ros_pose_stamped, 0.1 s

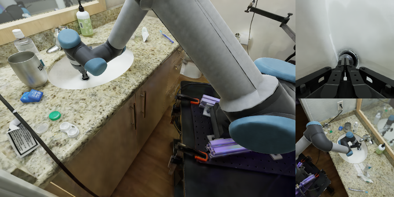R 718 -256 -119, 23 -41 -88, -53 71 -47, 1. Camera 297 349 372, 7 -69 -72, -99 -13 4
pose: {position: {x: 0.7183, y: -0.2562, z: -0.1186}, orientation: {x: -0.299, y: 0.923, z: -0.238, w: 0.050}}
gripper: {position: 0.0009}

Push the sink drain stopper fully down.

pose: {position: {x: 0.7202, y: -0.2570, z: -0.1236}, orientation: {x: -0.300, y: 0.923, z: -0.237, w: 0.049}}
gripper: {position: 0.0000}
